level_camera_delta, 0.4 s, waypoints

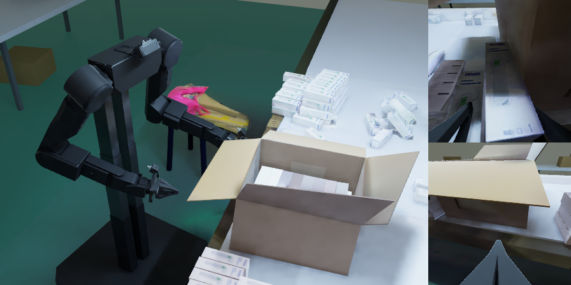R -145 1103 1283, 98 14 -11, -11 1 -99, 0. L 169 1155 1576, 85 32 -41, -43 -1 -90, 66. Base. Camera 1266, 0 56 83, 100 0 0

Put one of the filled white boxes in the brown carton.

R500500500 L499502500500500500471 B500500500
